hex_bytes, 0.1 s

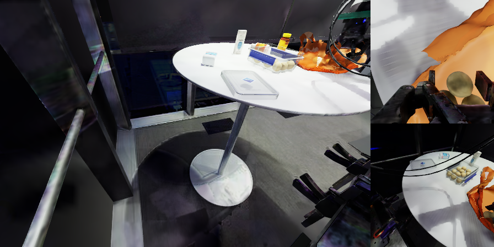R 700 185 688, -13 93 -34, -67 17 73, 57. Camera 226, 3 64 77, 100 -4 0

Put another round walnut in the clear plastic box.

8008008008008008005B0
